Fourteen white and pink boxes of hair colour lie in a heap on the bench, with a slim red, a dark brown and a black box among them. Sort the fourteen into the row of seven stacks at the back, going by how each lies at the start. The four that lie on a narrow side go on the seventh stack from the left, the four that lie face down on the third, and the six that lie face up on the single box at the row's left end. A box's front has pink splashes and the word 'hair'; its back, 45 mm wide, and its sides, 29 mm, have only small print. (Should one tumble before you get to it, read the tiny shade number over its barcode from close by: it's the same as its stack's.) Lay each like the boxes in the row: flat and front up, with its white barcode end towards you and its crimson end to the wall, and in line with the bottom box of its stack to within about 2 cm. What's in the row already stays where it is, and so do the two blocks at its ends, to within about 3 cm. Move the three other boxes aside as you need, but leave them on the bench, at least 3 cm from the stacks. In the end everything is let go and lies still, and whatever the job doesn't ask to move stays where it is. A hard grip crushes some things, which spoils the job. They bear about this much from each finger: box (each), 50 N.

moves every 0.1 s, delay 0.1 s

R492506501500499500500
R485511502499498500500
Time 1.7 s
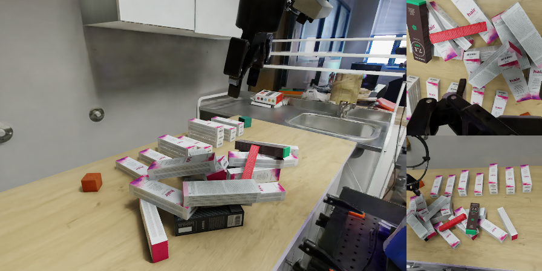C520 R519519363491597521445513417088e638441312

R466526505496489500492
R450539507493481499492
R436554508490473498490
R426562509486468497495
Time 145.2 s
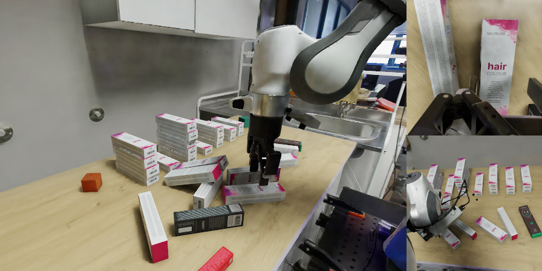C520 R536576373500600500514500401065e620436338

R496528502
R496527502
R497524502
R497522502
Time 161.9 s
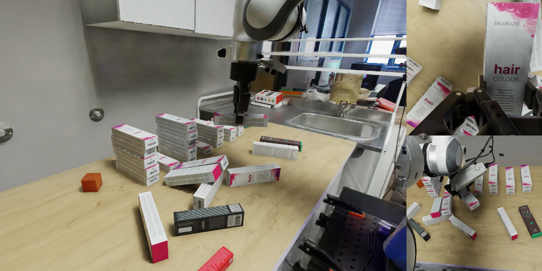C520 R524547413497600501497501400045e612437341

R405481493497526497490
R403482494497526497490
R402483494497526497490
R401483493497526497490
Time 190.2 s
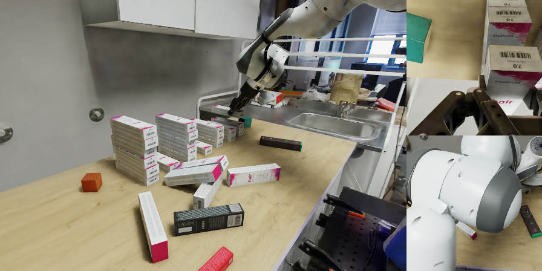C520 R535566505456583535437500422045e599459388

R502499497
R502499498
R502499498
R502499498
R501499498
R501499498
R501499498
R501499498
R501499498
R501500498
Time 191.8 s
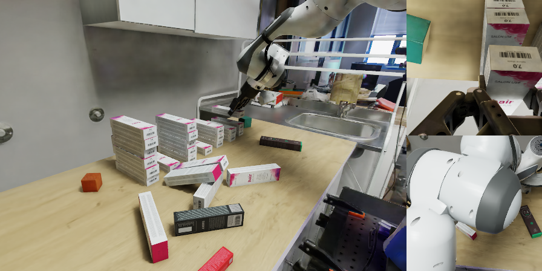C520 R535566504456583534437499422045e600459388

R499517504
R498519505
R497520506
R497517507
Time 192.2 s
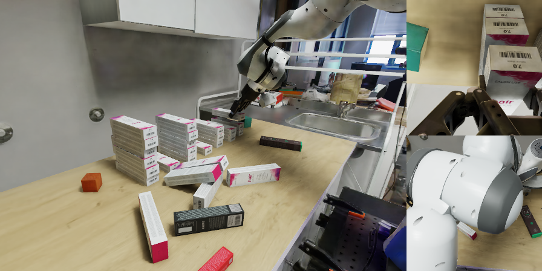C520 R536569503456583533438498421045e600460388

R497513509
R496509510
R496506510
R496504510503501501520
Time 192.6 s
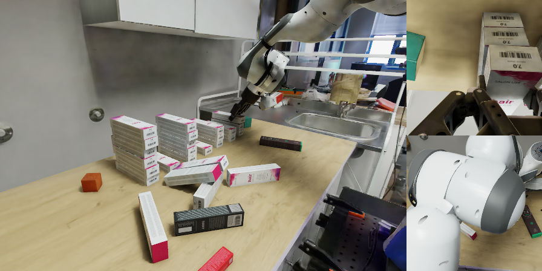C520 R536572503456584532439498421045e600461390

R496504510503501501520
R497504510502501501520
R497505509502500501514
R497505508501500501505
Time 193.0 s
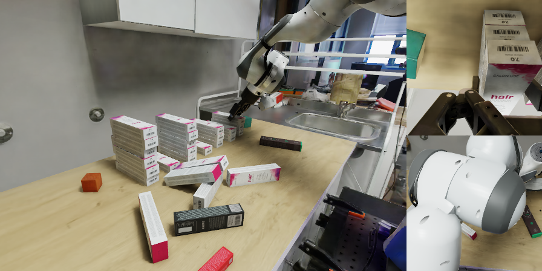C520 R535572503456583533438499421062e600461390

R498503507
R498502504
R499500502
hold
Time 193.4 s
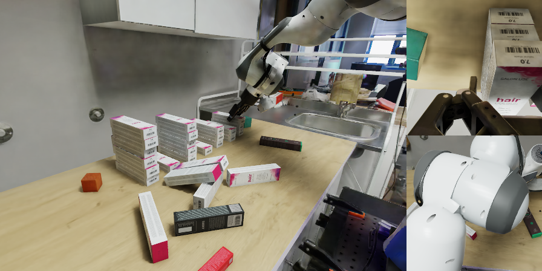C520 R535573505455583534438499421065e600463392

R499498499
R500499498
R500499498
R503493496
R505486495
R510468489
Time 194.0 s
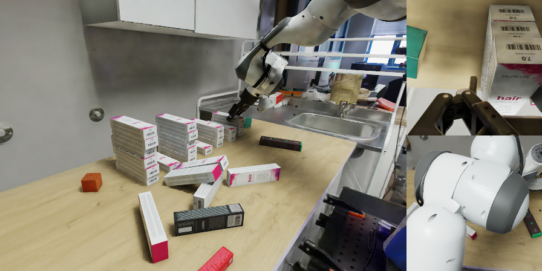C520 R535573506455582534438499421065e600463391

R515451483
R511442458497501498500
R507440434494502496500
R496453409490504493500
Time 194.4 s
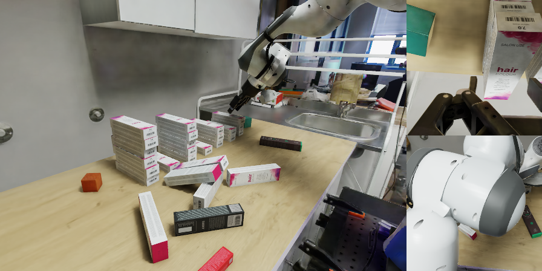C520 R535561505454581536438499421065e601457386

R488467394487506490500
R481482387485508488495
R480492387484510486495
R481500390483511485494
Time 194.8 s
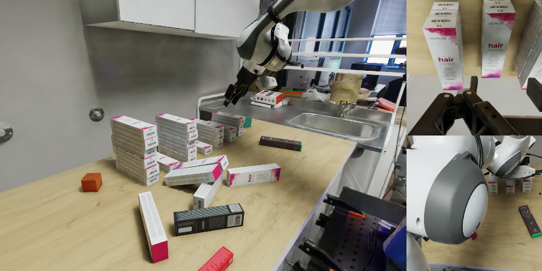C520 R526551480460587528436495424062e601446369

R482503395483512485500
R482505400484512485500
R481506404485512485500
R479508406485512485495
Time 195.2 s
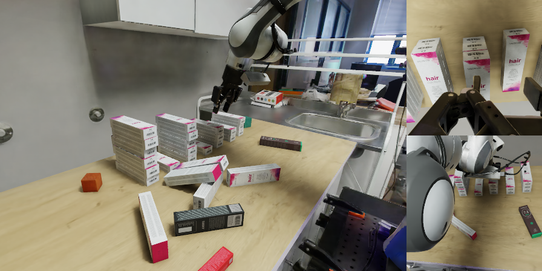C520 R514552449473595515429491430057e600442357

R477510408485512485495
R476511411486512484495
R474510414487512484500
R471510418487512484500
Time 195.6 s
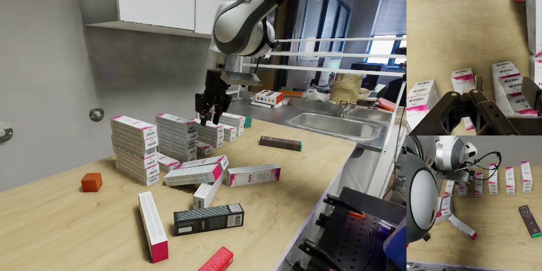C520 R504555420486599500422489438052e598441353

R468512420487512483500
R466515422486512483500
R463517422486512484500
R461518421485512484500
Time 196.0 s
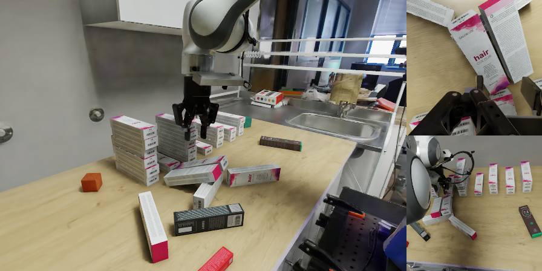C520 R493558393498599486416491446051e591443352

R461519420485512484500
R461519420487511485500
R461520421489511487500
R467521429492509489500
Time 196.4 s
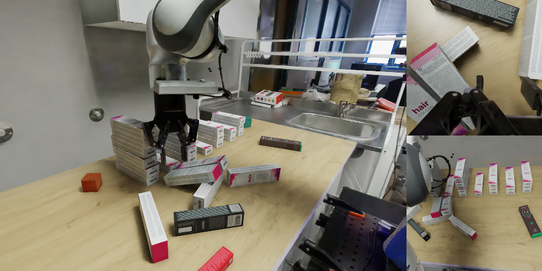C520 R481563367508596472411494454051e580449355

R472521438495507491500
R483518457497505492500
R490516472499504494500
R496510488500504495500
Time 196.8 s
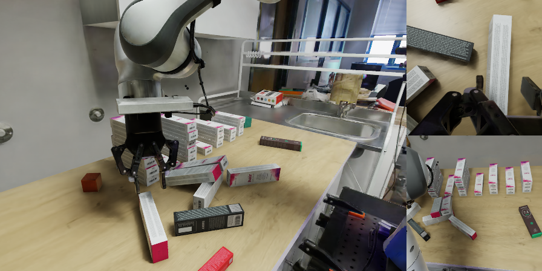C520 R472569348512593465410495457051e571455355

R500505497501504496500
R502502501502504496500
R503500502502504496500
R503500501502504496500
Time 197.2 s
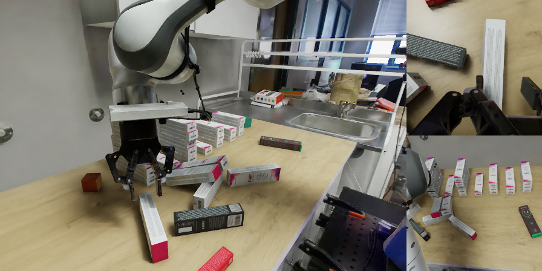C520 R471571345513592464409496458051e569456355

R504501501502504496500
R504501501502502497500
R504501501502501497500
R503501502
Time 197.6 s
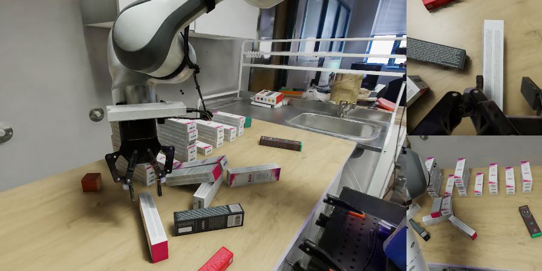C520 R471571345513592464408498461051e569456355

R502501503
R501501503
R501501503
R501501503
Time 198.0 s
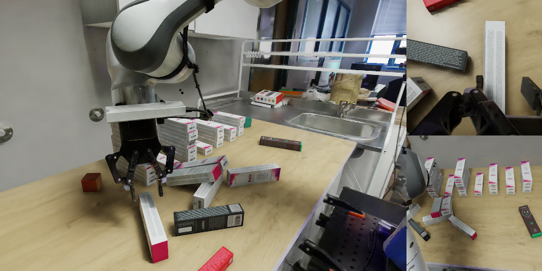C520 R471571345514592464408499461051e569456354

hold
hold
hold
hold
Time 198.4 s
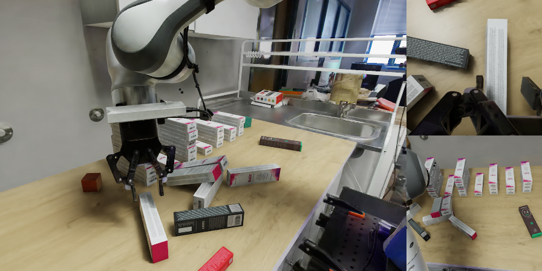C520 R471571346515593465408500461051e568457355

hold
R500507497
R501514496
R502521493
R502526492
R502528491
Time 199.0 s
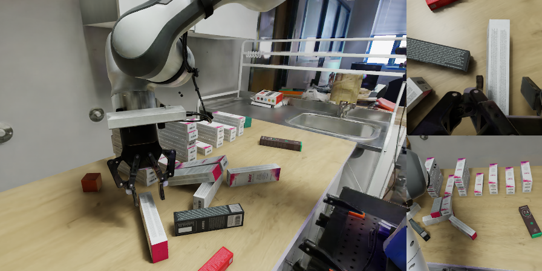C520 R472574345516592465408501460051e567458355

R504528490
R505525491
R505522493
R504516495
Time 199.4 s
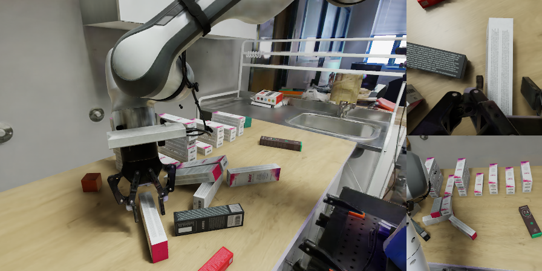C520 R473581342517592464408501460051e565460355

R504512497
R503507498501501502460
R503504499501501502460
R502503500501501502460
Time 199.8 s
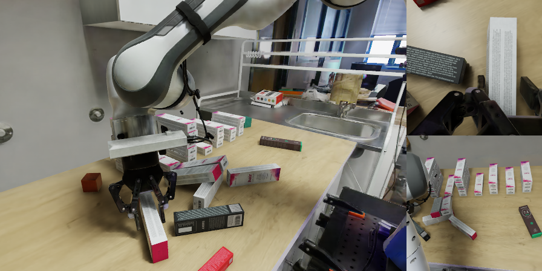C520 R473585341517592464408501460043e564461355

R502502500501501502461
R502502500501501502470
R502502500501501502471
R502502500501501502471
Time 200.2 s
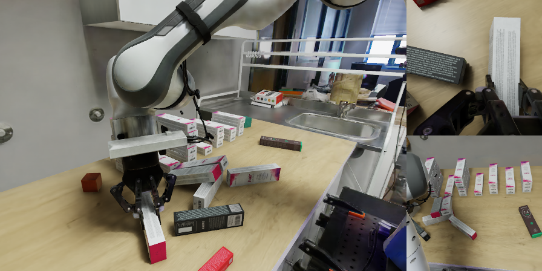C520 R473585341517592464408501460028e564461355

R502502500501501502471
R502502500
R502502500
R502502500
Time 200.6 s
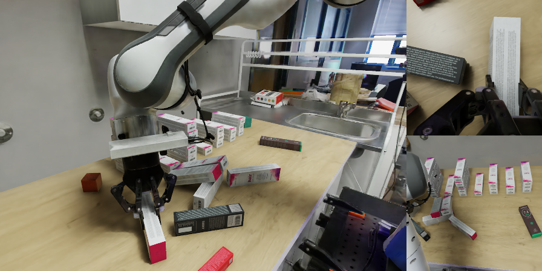C520 R473585341515592465408500460028e564460355

R502502500
R502496500
R502489500
R503471501502501501490
R504453501504502501490
R511430506514505500490
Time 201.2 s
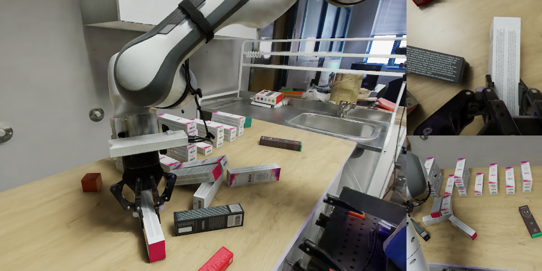C520 R472583341514593466408500461028e566459354

R520412510523508499490
R537407521534512499490
R551407531542515499490
R569423544546518500490
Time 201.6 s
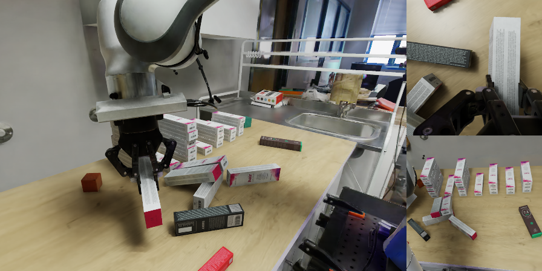C520 R474562346511599487405507470028e576450347

R580438553548519500490
R587457561548519500490
R590469564548519500490
R591478566547519501490
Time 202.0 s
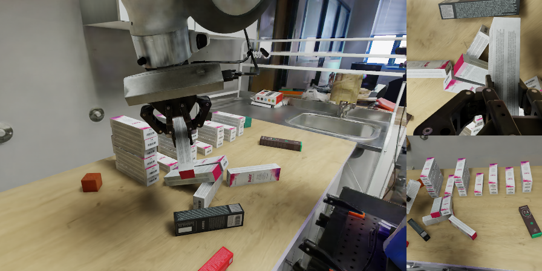C520 R492543361513593534401515494028e595439336

R590482565547519501490
R589485564548519501490
R587486563548518501490
R583490562541515500490
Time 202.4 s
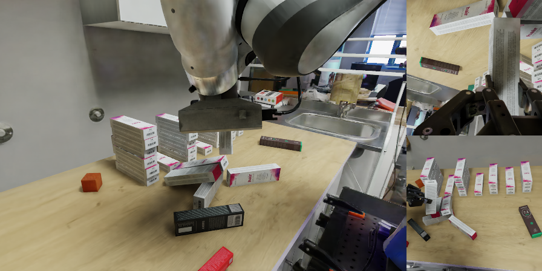C520 R517540381523567571403511521028e606437332

R581494562534513500490
R580502563522508500490
R579508563513505500490
R574523558506502500490
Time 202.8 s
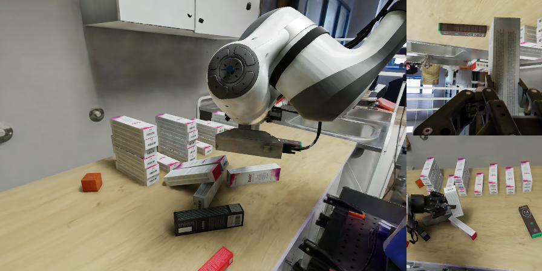C520 R540542399532541585406501535028e608437332

R569537553
R553548538
R538554526
R520545514
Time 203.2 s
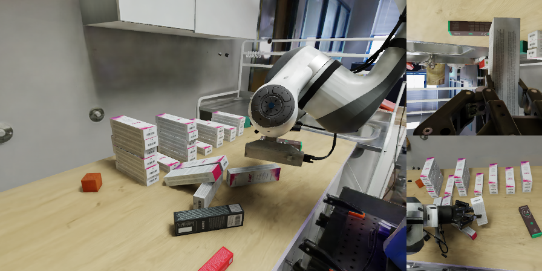C520 R559553414533538587407498536028e609437334

R507537509
R500522507
R497511507
R496502508
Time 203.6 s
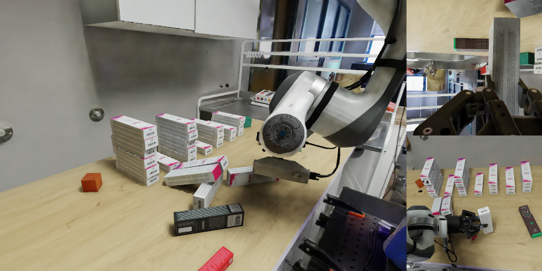C520 R563564415532538587406499535028e602438340

R495498509
R496496508
R497496508
R498497507
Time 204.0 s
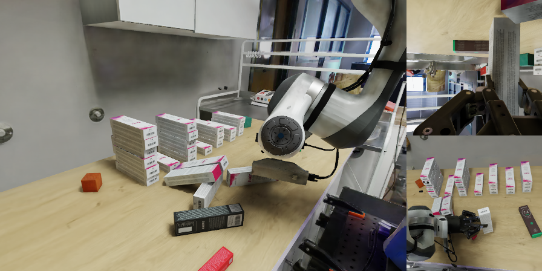C520 R563565416532538587407498536028e601438341

R498499505
R499500502
hold
hold
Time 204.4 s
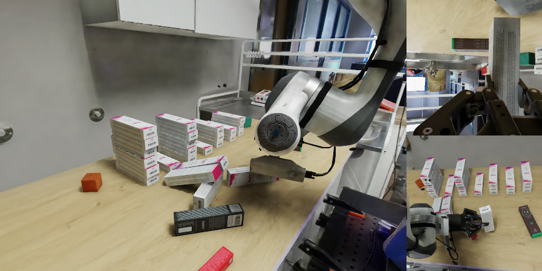C520 R563564418533538586407499536028e601438341

hold
hold
hold
hold
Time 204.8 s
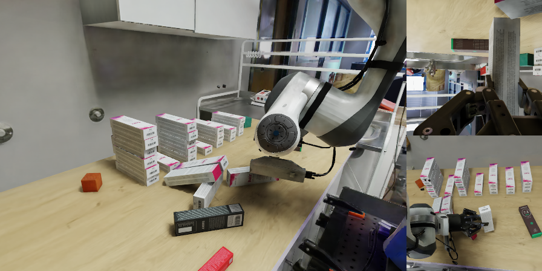C520 R562565417533538586407499536028e600438341

hold
R500503501
R499508502
R499512502
R498516502
R498517502
R498517501
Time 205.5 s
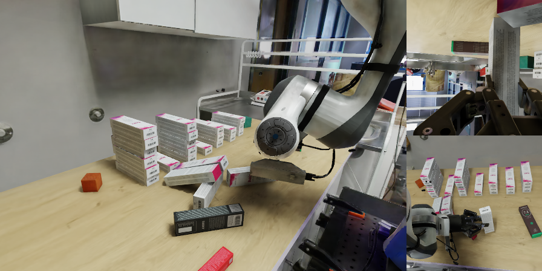C520 R562567417533538586406501535028e598439343

R498513501
R499510501
R499506502
R499503502
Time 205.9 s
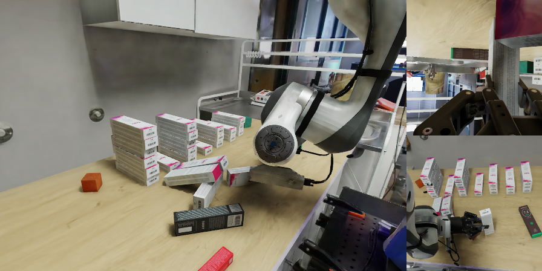C520 R562571417533539586406501535028e595440345

R499501502501500501521
R500500502501500501521
R500500502501500501521
R500500502501501501514
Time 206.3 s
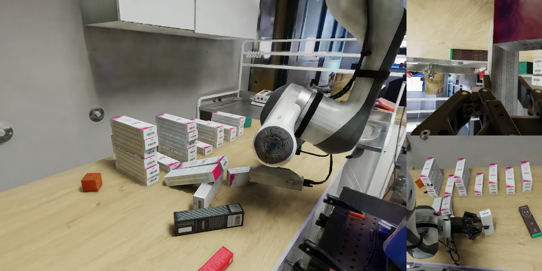C520 R562571417533539586406501535039e594441346

R500500501501501501505
hold
hold
hold
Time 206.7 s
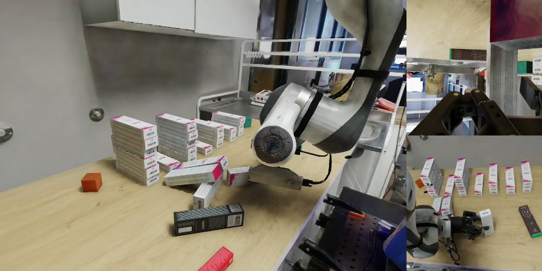C520 R561571418533539586407500535049e594441346

hold
hold
hold
hold
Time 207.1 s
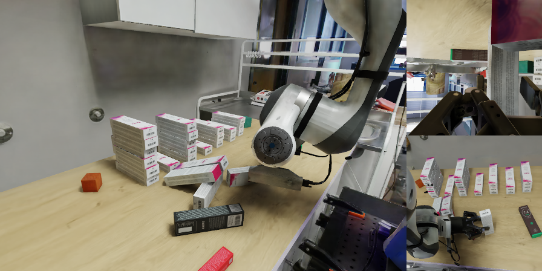C520 R562571418533538586407500536049e594441346

R500491500500500500539
R500482500500500500539
R500471500496498499536
R502461499491496496527
